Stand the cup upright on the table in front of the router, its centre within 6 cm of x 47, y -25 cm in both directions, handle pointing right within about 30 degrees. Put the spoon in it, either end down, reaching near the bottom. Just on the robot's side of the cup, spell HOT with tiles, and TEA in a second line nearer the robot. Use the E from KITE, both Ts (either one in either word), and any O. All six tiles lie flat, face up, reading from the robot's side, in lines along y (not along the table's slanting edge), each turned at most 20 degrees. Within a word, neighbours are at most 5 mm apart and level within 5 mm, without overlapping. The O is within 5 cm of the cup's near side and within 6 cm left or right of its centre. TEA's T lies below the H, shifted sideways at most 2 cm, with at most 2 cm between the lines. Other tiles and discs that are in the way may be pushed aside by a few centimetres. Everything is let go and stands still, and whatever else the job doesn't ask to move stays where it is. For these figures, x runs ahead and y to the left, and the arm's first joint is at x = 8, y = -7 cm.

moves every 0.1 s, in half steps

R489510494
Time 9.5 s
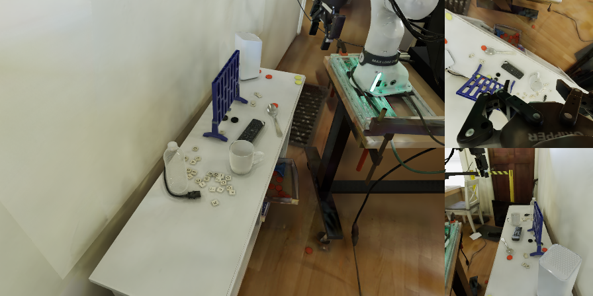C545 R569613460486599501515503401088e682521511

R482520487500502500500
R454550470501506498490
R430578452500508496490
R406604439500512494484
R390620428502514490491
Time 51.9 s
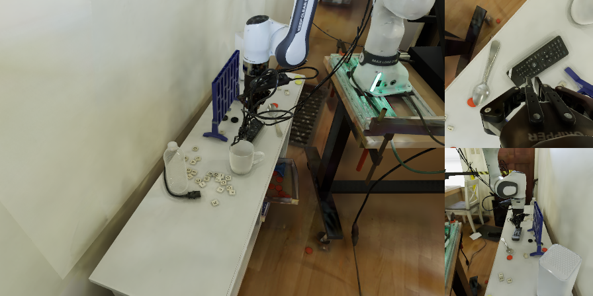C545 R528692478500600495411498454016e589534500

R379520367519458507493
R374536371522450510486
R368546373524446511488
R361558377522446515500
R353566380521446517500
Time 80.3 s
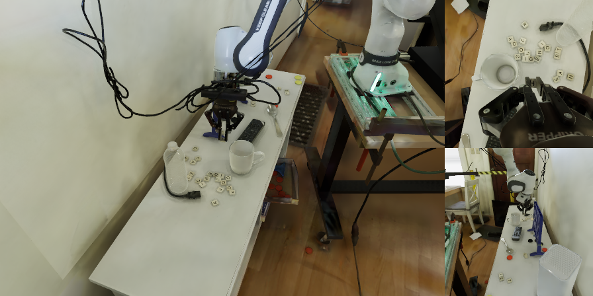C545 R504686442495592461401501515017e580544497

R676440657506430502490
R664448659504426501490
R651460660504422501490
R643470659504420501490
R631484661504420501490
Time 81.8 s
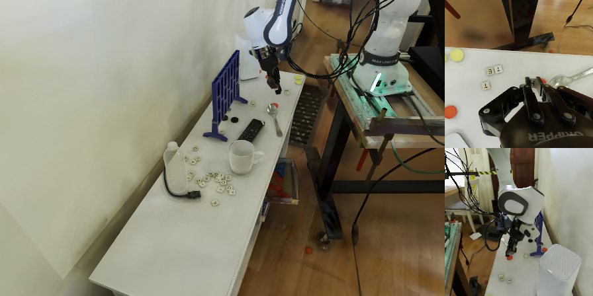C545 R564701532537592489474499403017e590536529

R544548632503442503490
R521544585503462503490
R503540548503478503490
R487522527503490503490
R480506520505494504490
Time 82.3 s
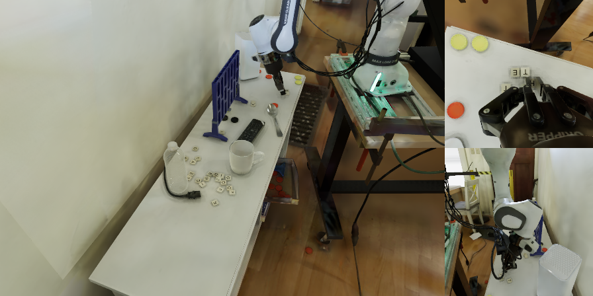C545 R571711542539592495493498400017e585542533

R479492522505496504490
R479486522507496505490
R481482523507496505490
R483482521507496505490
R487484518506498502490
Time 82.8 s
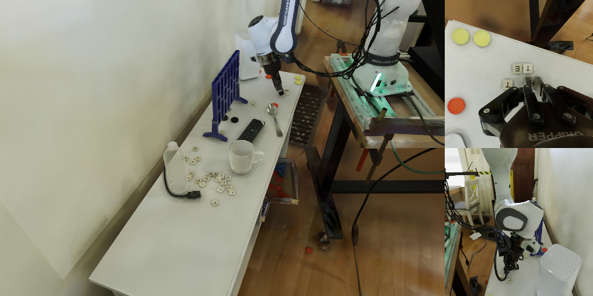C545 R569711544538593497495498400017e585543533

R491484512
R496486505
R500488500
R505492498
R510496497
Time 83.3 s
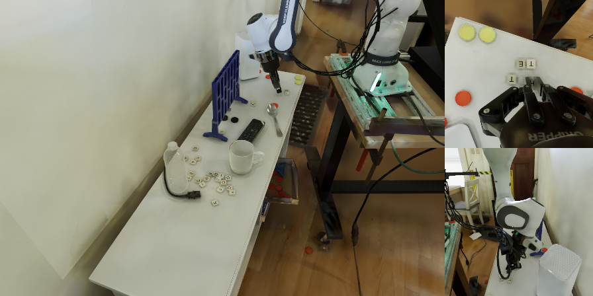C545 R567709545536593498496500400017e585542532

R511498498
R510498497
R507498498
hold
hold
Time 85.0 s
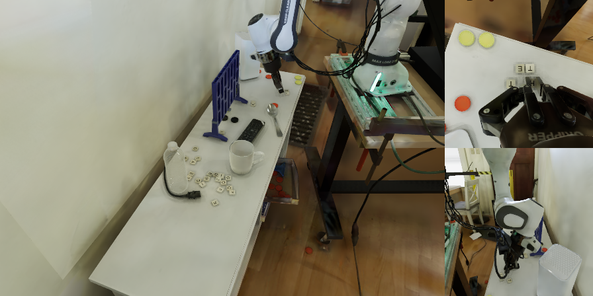C545 R569709545538592498495500400017e585542532

R495522502
R495520502
R493520502
R490516503
R490510503
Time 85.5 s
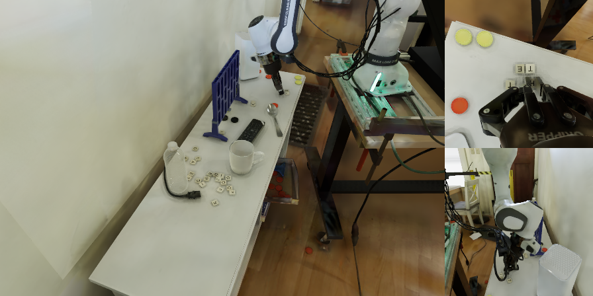C545 R569712545538593498495500400017e584543533

R492506503
R495500502
hold
hold
hold
hold
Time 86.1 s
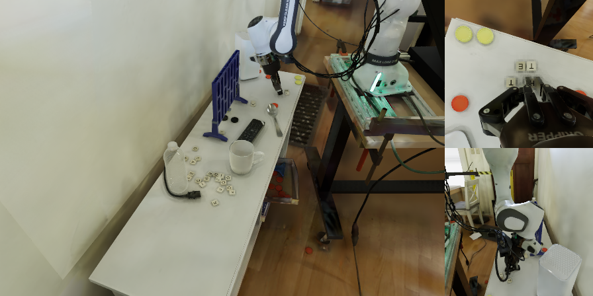C545 R568712545537593498495500400017e584544533

R503500499500500500514
R503500499500500500509
R503500499500500500509
hold
hold
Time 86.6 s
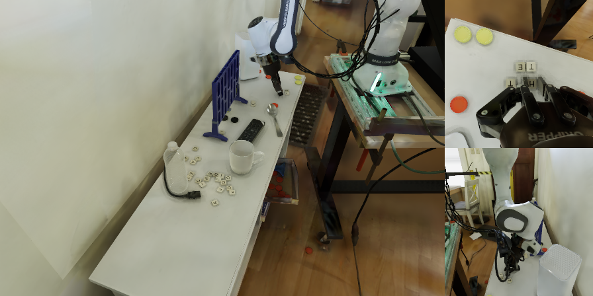C545 R568712545538593498495500400025e584544533

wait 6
R500490500
R500484500
R500474500
R500464500
R496448460500488500500
R492434420500478500500
R485428366498470499500
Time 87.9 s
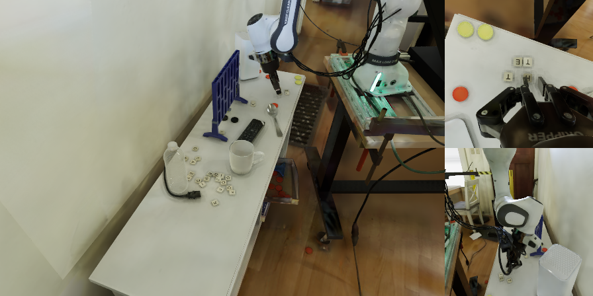C545 R565708541535594501501501400025e586540529

R479426330498466499500
R478428314500464500506
R478432316500464500506
R475434324500464500500
R472438331500464500500
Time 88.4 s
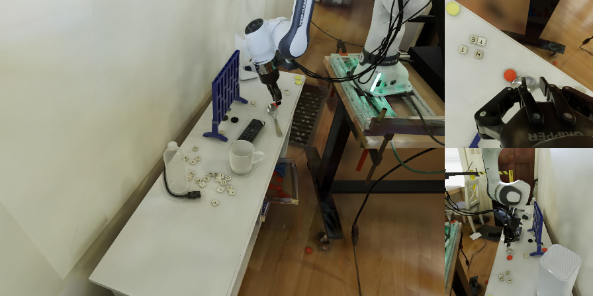C545 R557698506532594508524500403032e589533513

R456440340500460500500
R437442344500456500500
R416446350500450500500
R399450355500446500500
R379462368498442499500
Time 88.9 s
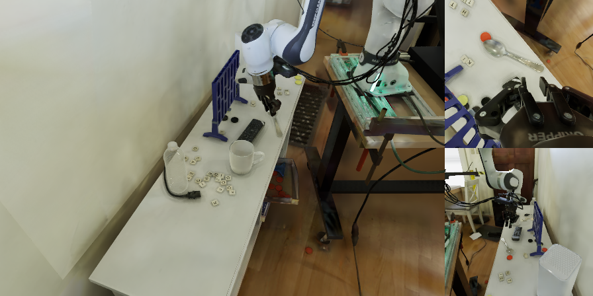C545 R544688476524596517552502414032e591532500

R364474380496438499500
R344496404495440496500
R330512425496444494500
R316528449497446492500
R307538467497448492500
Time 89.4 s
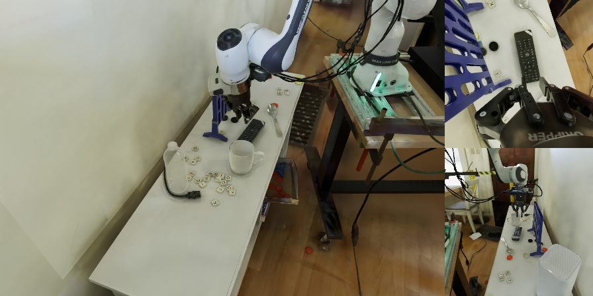C545 R515683460513596523578504437032e583542494

R303546479497448492500
R301550484497450492500
R311564486497452492500
R320578485497454492500
R373610486498468493500
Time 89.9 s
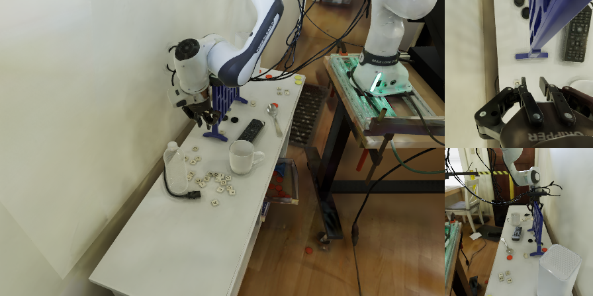C545 R482689458507597525592503462032e570565490

R419636488498480493500
R460628493498490493500
R480604497498492493500
R487562499500494496500
R487528501500496496500
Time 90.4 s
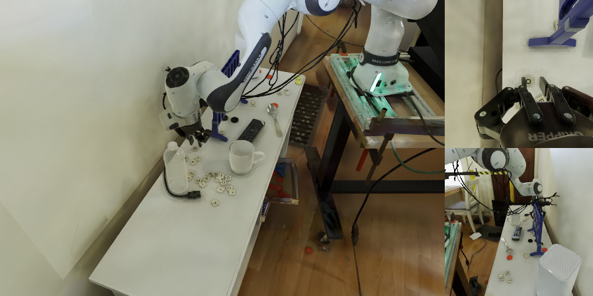C545 R476707457506597525594502466032e566586486

R490508503500496496500
R493502506500496496500
R499504508498496493500
R503508510498496493500
R504510506498496493500
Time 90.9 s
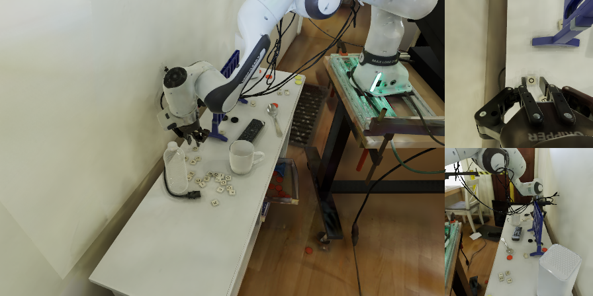C545 R474707457506596526595502468032e566588486

R504510501
R504508500
R503502499
hold
R501496498
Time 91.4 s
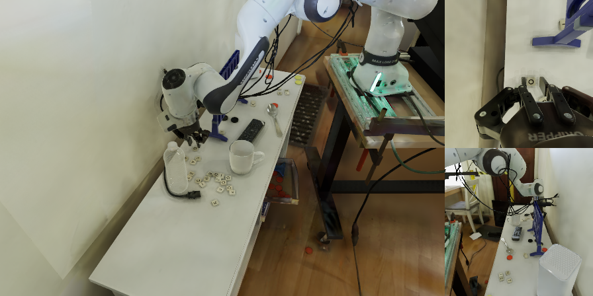C545 R475708457508597525595500469032e566590486

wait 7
R504506501
R504512501
R504518501500502500500
R504516501
R502518501
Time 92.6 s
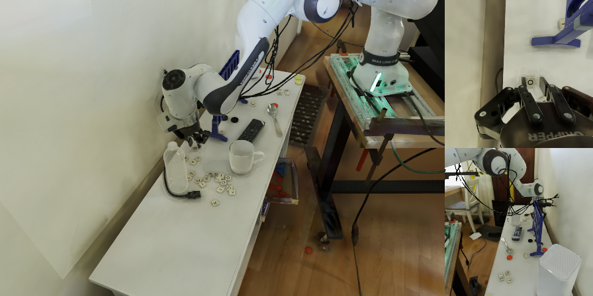C545 R475709457509597525595499468032e566590486

R499518502
R497518501
R496516500
R494514500
R490512498
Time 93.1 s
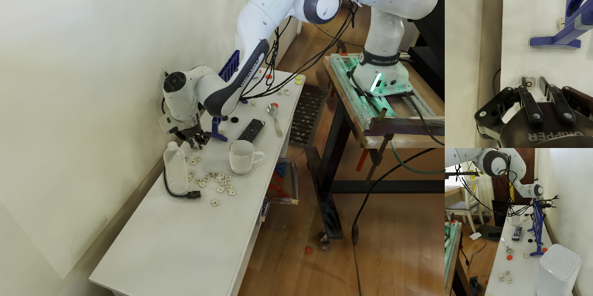C545 R476711457510596525595499468032e566591486

R490510498
R490508498
R490508498
R490506498
R492506499
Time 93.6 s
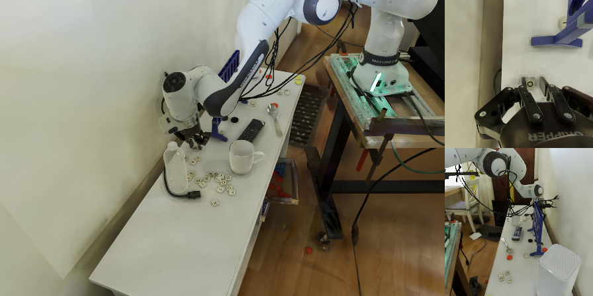C545 R476711458509597525595499468032e566592486

R494506498
R496504499
R497502497
hold
hold
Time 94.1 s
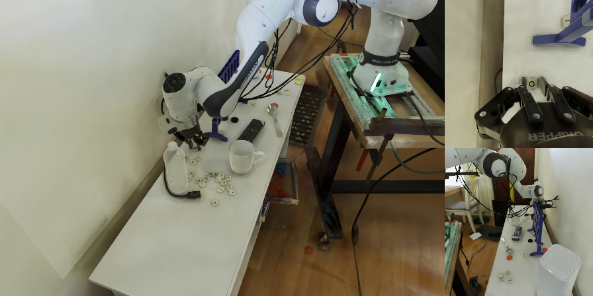C545 R475712457509597524595500468032e566593486

hold
hold
hold
R500500500502500501468
R500500500502500501468
R500500500500500500472
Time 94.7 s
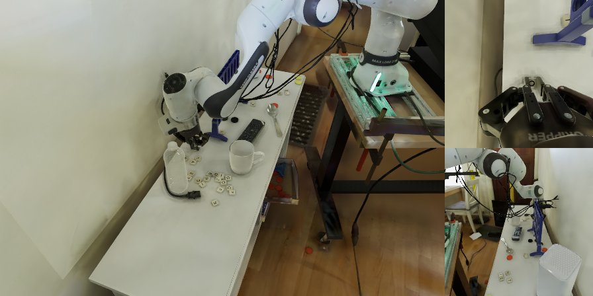C545 R475712457508597524595500468018e566593485

R500498500500500500481
R499498502500500500483
R499498502500500500483
R499500502500500500483
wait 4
R502484501
R502470501
R502428501
R504388501
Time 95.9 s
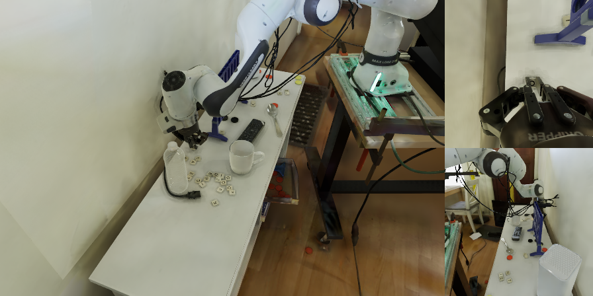C545 R473709457506597524595502468017e566590486

R533354508
R566334517
R627368533501496492490
R675408545502494490490
R717452554502492490490
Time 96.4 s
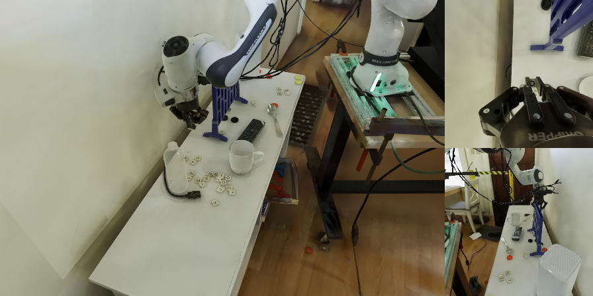C545 R474683457501597522594506468017e570566489

R760496564503490486490
R798534577507488481490
R822558586509486478490
R824566604509486478490
R808558619507486481490
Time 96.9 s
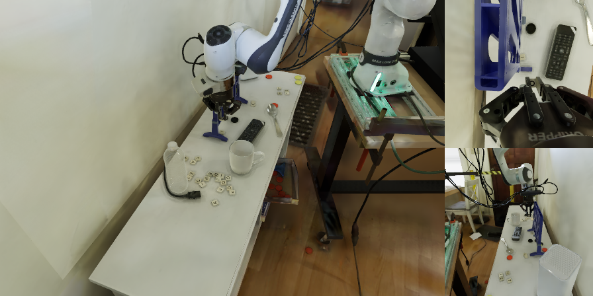C545 R506685466503597523596504471017e581543496

R767544636505490487490
R711522642502492494490
R660506648502494501490
R632502648501494503490
R615504648499492504490
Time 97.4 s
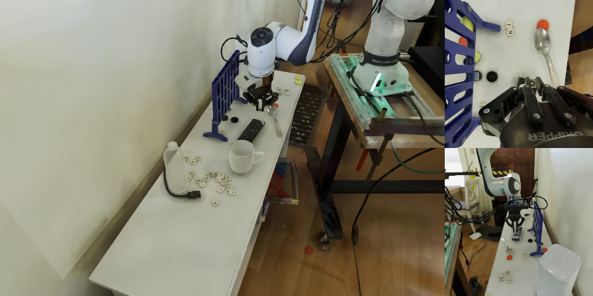C545 R540694494508596526596500473017e589533503

R607508646497490503490
R599512645497484501490
R593514644497480501490
R585514643497478501490
R578518643496478500490
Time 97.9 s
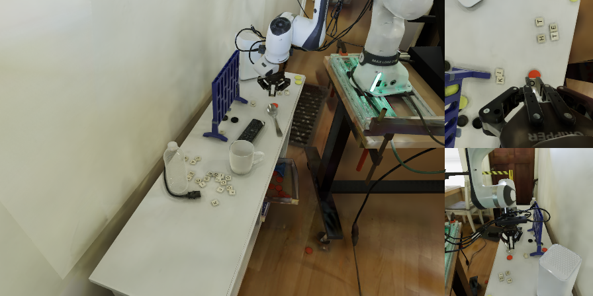C545 R555698525504596527598501481017e590532512

R575524642496478499490
R573530641494478498490
R560542617496480499490
R544552598496482499490
R520556555496488499490
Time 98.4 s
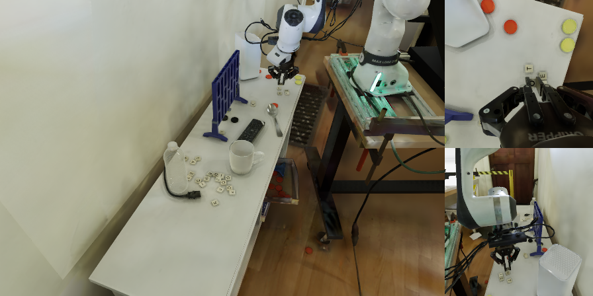C545 R569703551502596528600500491017e587537522

R502558518494492498490
R491544490494492500490
R487530478496492500490
R488516481495494502490
R490508486497494503490
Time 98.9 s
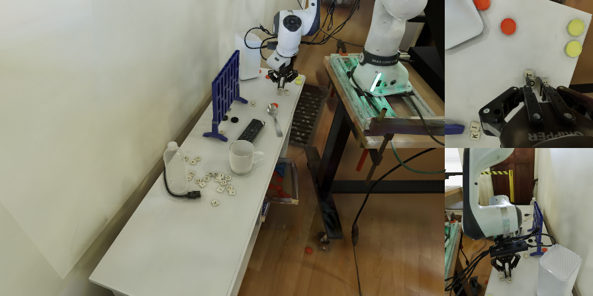C545 R569709553503596527600499492017e583542526

R493502491497494501490
R497502492497494501490
R498502495
R498500495
hold
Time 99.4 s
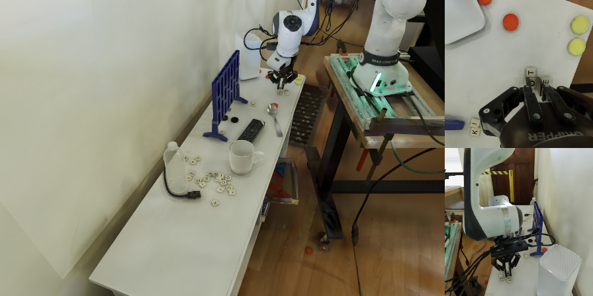C545 R568709552502597525600500495017e583543528

hold
hold
hold
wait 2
R500502500
R500506500
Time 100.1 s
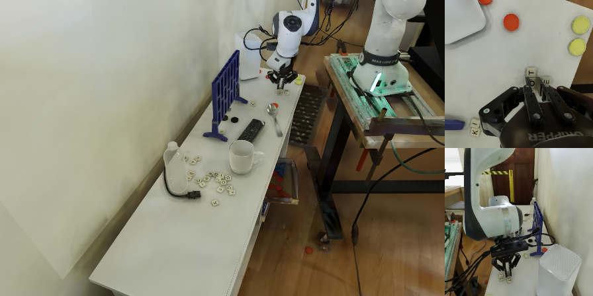C545 R568709552501597526600500495017e583543528

R498510499
R500514500
R500516500
R502518501
R502516501
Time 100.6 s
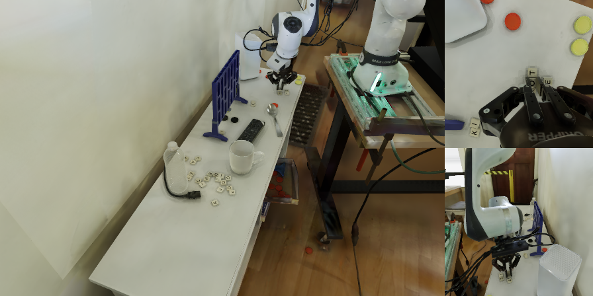C545 R568710552501596526600500496017e583543528

R502514501
R503512499
R503510499
R503510499
R502510501
